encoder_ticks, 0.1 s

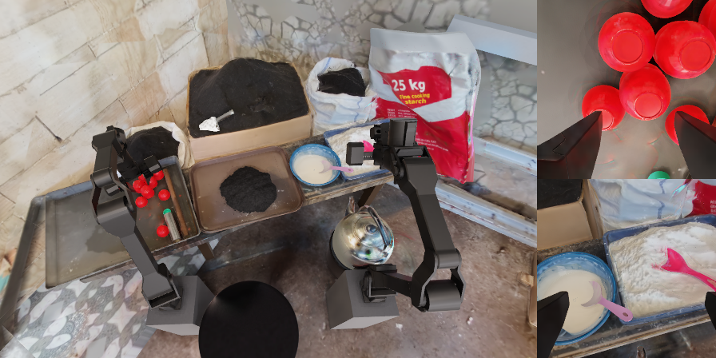R joints 1 69 74 -45 0 1, 348 -304 281, 77 1 -64, 1 -100 -1, 86. L joints 21 119 99 -71 0 -13, 368 454 72, -1 0 -100, 55 -83 -1, 45. Camera -169 16 948, 53 -2 -85, -3 -100 0
2059,2831,2890,1536,2049,2058,86,2289,3400,3176,1242,2045,1905,45

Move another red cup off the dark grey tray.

2059,2831,2890,1536,2049,2058,86,2289,3399,3175,1243,2045,1918,45
